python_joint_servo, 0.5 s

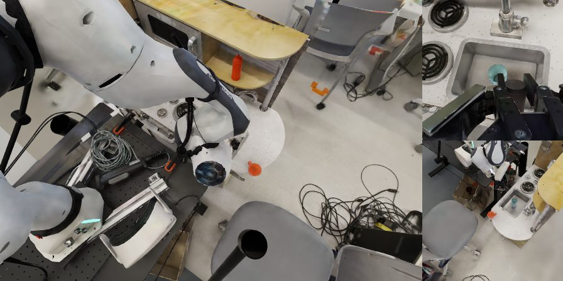R joints -7 28 -23 -133 101 138 49, 502 -204 197, 60 28 -75, 27 -95 -14, 27. Camera 224 -361 888, 30 23 -92, 60 -80 0
arm.servo_j([-0.122, 0.488, -0.398, -2.325, 1.761, 2.415, 0.860])
arm.gripper.move(0.027)

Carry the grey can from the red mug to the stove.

arm.servo_j([-0.043, 0.389, -0.392, -2.406, 1.709, 2.539, 0.983])
arm.gripper.move(0.000)
